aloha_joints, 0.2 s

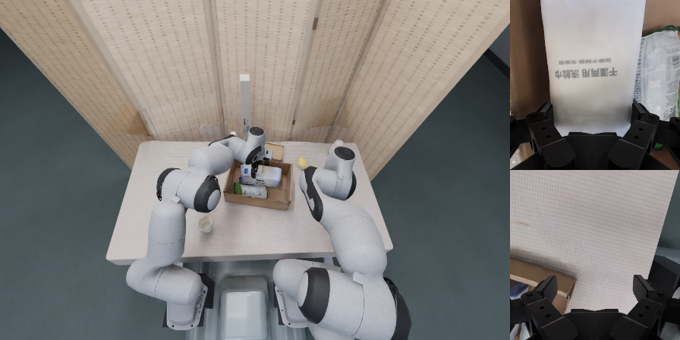R joints -8 -30 -10 -153 -6 123 20, 351 -363 262, 0 0 -100, -98 -20 0, 85. L joints -16 39 -14 -94 11 129 22, 599 -71 89, -4 1 -100, -98 19 4, 75. Camera -103 -47 1197, 54 -2 -84, -1 -100 1
[-0.278, 0.678, -0.246, -1.635, 0.185, 2.256, 0.386, 0.88, -0.144, -0.521, -0.167, -2.667, -0.101, 2.147, 0.351, 1.00]

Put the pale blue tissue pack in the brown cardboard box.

[-0.278, 0.678, -0.246, -1.635, 0.185, 2.256, 0.386, 1.00, -0.144, -0.521, -0.167, -2.667, -0.101, 2.147, 0.351, 1.00]
